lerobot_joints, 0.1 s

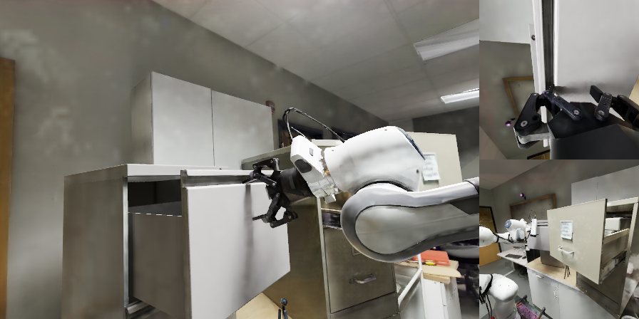R joints 4 -49 10 -151 0 177 -82, 479 129 576, 95 15 -27, -27 -4 -96, 82. Camera 70 536 620, 73 -68 10, -68 -73 -5
{"j1.pos": 4.0, "j2.pos": -48.7, "j3.pos": 10.5, "j4.pos": -150.9, "j5.pos": -0.3, "j6.pos": 177.0, "j7.pos": -82.2, "grip.pos": 100}

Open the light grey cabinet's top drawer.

{"j1.pos": 8.9, "j2.pos": -62.8, "j3.pos": 7.7, "j4.pos": -162.0, "j5.pos": -0.4, "j6.pos": 167.2, "j7.pos": -82.8, "grip.pos": 100}
